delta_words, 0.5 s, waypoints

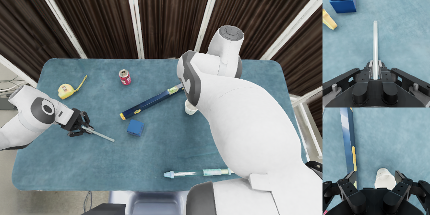R 195 707 365, 0 100 0, 48 0 -87, 85. L -344 830 195, 46 87 -19, -39 0 -92, 11. Camera 853, 1 94 35, 100 -1 0

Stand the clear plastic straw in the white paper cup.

R right 79 up 36 near 60 tipnear 1 close 1 L right 1 up 41 away 1 tipaway 0 open 1
